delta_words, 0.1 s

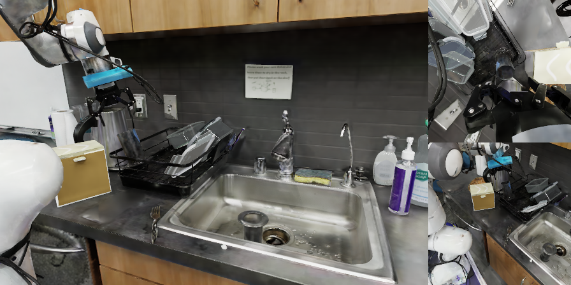R -333 201 927, 17 98 12, -86 20 -46, 88. Camera 422, -1 29 96, 100 2 0

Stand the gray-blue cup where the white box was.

R right 2 up 7 away 17 tipaway 1 cw 2 tipright 2
